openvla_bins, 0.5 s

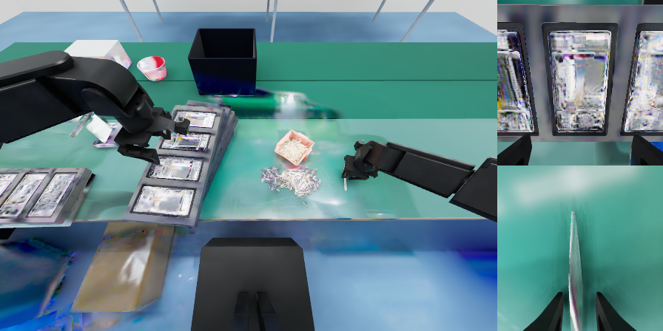R 394 44 621, -1 50 87, 96 24 -13, 24. L -227 -44 402, 0 50 87, -9 86 -50, 76. Base. Camera 573, 0 -49 -87

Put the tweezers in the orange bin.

128 129 128 128 128 129 21 128 128 128 128 128 128 194 128 128 128
